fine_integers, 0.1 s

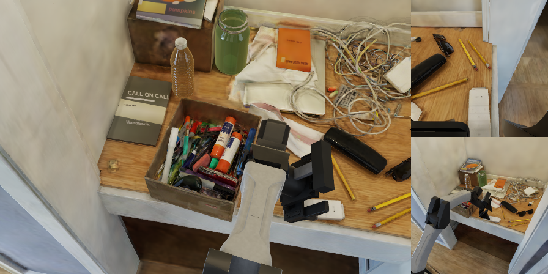R 540 -135 53, 17 -82 -55, -98 -17 -5, 74. Camera 165 6 816, 52 13 -84, 25 -97 0
53989,-13530,5308,17746,-15342,10024,7400

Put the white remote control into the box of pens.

54544,-13696,5927,17672,-15529,10332,7358
